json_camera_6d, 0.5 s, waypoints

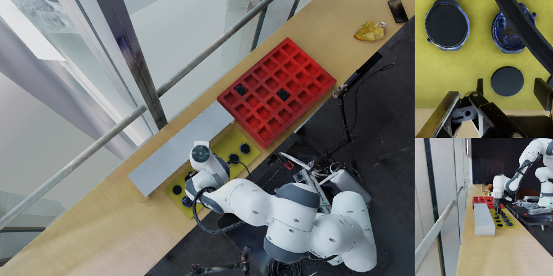R -26 145 1454, 0 27 96, -73 66 -18, 64. Camera 1466, 1 -28 -96
{"arm": {"position": [-0.026, 0.145, 1.454], "rotation": [0.688, 0.700, -0.194, -0.726, 0.663, -0.185], "gripper": 0.064}}

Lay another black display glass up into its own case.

{"arm": {"position": [-0.027, 0.148, 1.466], "rotation": [0.672, 0.713, -0.200, -0.741, 0.644, -0.189], "gripper": 0.064}}
